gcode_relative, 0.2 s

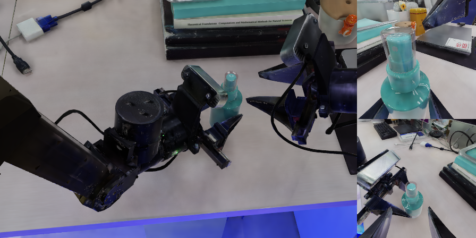R 311 -126 150, 42 79 -44, 88 -48 -2, 49. L 334 -83 77, 54 -81 -22, -83 -55 1, 45. Camera -39 19 617, 55 -4 -83, -7 -100 0

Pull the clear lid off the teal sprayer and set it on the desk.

T1 G91 G1 X0.0 Y0.0 Z0.0 A0.0 B0.0 C0.0 S47.8
T2 G91 G1 X-0.1 Y0.1 Z-0.7 A0.0 B0.0 C0.0 S0.0
